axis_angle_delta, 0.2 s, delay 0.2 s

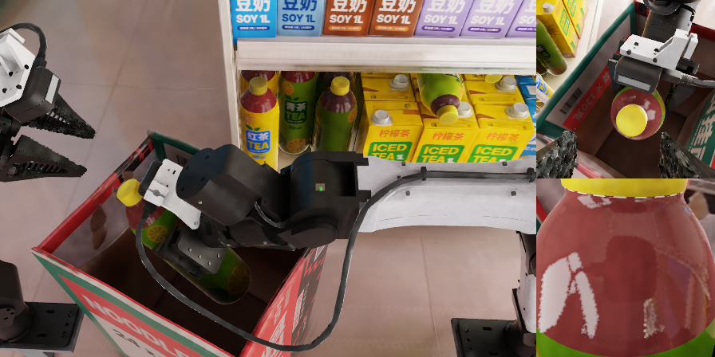R 51 126 382, 27 73 -63, 95 -29 7, 69. L 62 207 526, 9 -78 -62, -100 -5 -8, 51. Camera -267 -15 925, 60 2 -80, 4 -100 0

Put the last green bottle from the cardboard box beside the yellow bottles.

right position: -0.1 -0.5 8.2; rotation: 1.00 0.00 -0.05 12.8; gripper: 2.7
left position: 0.0 0.6 -3.6; rotation: 0.92 0.40 -0.01 9.4; gripper: 5.1
